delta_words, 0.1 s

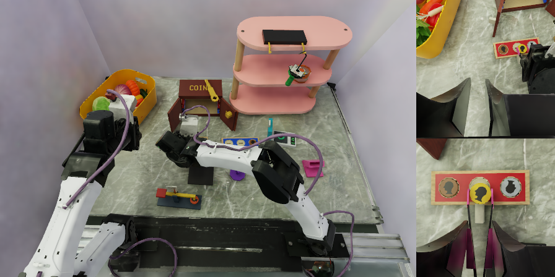R -72 785 475, 0 61 79, 100 3 -2, 30. L -223 613 421, 15 50 85, 99 -1 -17, 18. Camera 846, 1 83 55, 100 -1 0

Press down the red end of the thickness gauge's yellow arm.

R left 2 down 5 away 14 tipaway 5 cw 2 tipright 1 close 3 L right 0 close 1
